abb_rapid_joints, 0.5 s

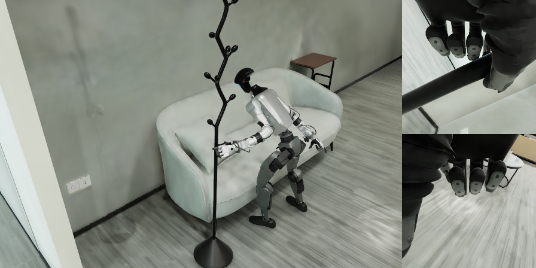R joints 5 -11 -12 88 62 3 0, -364 -214 574, 17 -2 -99, 99 3 17, 91, tips -27 -51 133, -35 -166 122, -3 -86 83, 11 -90 81, 23 -97 75. L joints 2 16 60 3 -27 -9 3, 79 487 856, 100 1 0, -1 100 1, 11, tips 6 87 131, 7 113 133, 9 90 84, 21 93 81, 32 98 73. Camera -759 1975 1915, 46 -74 -49, -86 -51 -3
T_ROB_R: MoveAbsJ [5.0,-11.0,-12.3,88.3,61.7,3.5,0.1], vmax, fine, tool0;
T_ROB_R: g_MoveTo 91.0;
T_ROB_R: Set_thumb [-26.7,-50.8,132.7];
T_ROB_R: Set_index [-34.6,-165.7,122.0];
T_ROB_R: Set_middle [-2.7,-85.8,83.3];
T_ROB_R: Set_ring [10.5,-90.2,81.1];
T_ROB_R: Set_little [23.0,-97.3,75.2];
T_ROB_L: MoveAbsJ [2.5,15.6,60.0,3.4,-26.9,-8.6,3.5], vmax, fine, tool0;
T_ROB_L: g_MoveTo 10.5;
T_ROB_L: Set_thumb [6.4,87.3,131.0];
T_ROB_L: Set_index [6.7,112.7,133.2];
T_ROB_L: Set_middle [8.7,90.2,84.5];
T_ROB_L: Set_ring [21.3,92.7,80.6];
T_ROB_L: Set_little [31.6,98.1,72.7];

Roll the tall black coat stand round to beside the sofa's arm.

T_ROB_R: Set_little [23.0,-97.3,75.3];
T_ROB_L: MoveAbsJ [5.1,6.4,61.5,-8.8,-27.2,3.7,19.7], vmax, fine, tool0;
T_ROB_L: g_MoveTo 0.0;
T_ROB_L: Set_thumb [6.0,87.2,131.1];
T_ROB_L: Set_index [6.7,112.2,132.9];
T_ROB_L: Set_middle [8.6,90.2,84.2];
